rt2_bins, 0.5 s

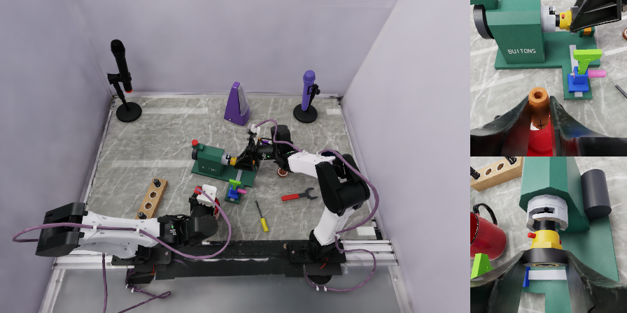R 321 -33 115, 12 94 -31, 89 -24 -39, 46. L 165 74 154, 94 -25 -24, -27 -96 -4, 22. Camera -165 17 978, 51 -4 -86, -2 -100 3

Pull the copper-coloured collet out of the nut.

0 130 136 130 129 126 129 255 128 128 128 128 128 128 255
